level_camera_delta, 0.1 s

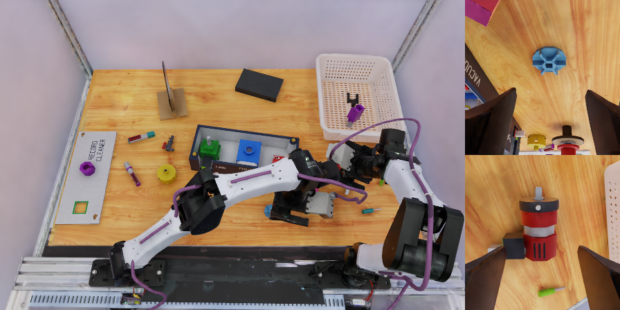R 353 898 463, -37 81 46, 31 -36 88, 78. L 128 910 353, 0 100 -1, -24 -1 -97, 76. Camera 974, 0 87 50, 100 0 0

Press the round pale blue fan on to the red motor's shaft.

R500500500500500500499 L501501501500500499501
